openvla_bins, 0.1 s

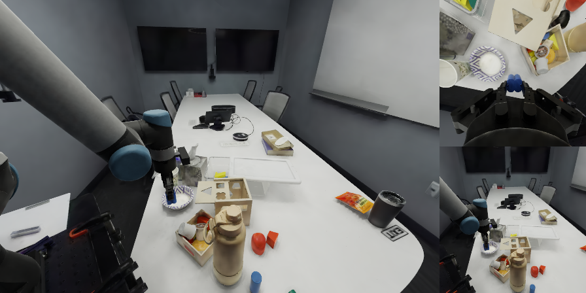R -187 171 610, 0 90 43, 38 40 -83, 34. Camera 592, 0 -89 -45

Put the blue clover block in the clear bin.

140 114 139 126 138 132 1
